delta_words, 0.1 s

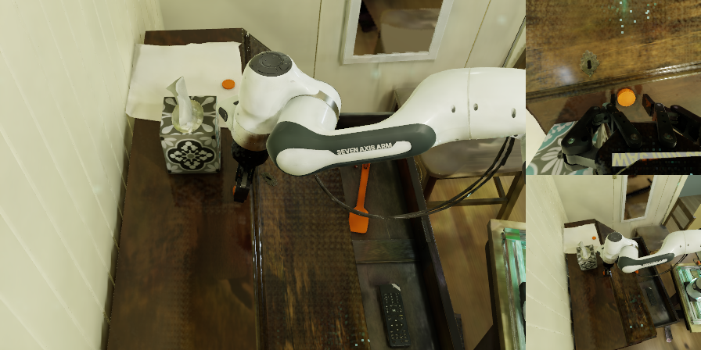R -46 962 711, -17 99 -1, -12 -3 -99, 51. Camera 1374, 0 79 61, 100 0 0

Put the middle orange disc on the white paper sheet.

R left 2 down 2 away 4 tipaway 2 cw 1 open 1
